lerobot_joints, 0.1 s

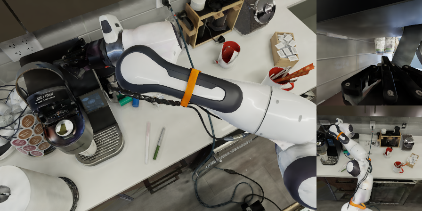R joints -12 49 60 -67 20 154 -68, 793 435 400, 40 87 -30, -91 42 0, 0. Camera 334 342 902, 39 -19 -90, -43 -90 0
{"j1.pos": -12.3, "j2.pos": 49.0, "j3.pos": 60.2, "j4.pos": -66.9, "j5.pos": 20.0, "j6.pos": 153.6, "j7.pos": -67.8, "grip.pos": 0}

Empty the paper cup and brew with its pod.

{"j1.pos": -8.7, "j2.pos": 50.0, "j3.pos": 57.2, "j4.pos": -62.3, "j5.pos": 18.5, "j6.pos": 152.2, "j7.pos": -65.5, "grip.pos": 0}
